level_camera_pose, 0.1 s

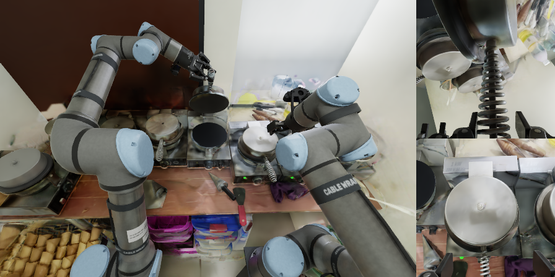R 297 481 510, -3 88 47, 100 1 4, 88. L 24 369 756, 85 53 -2, 27 -41 87, 45. Camera 895, 1 71 70, 100 -2 0
R574620377497588547600501504088 L506592439585553498527459587045

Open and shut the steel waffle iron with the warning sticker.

L506595433585553503527453584044
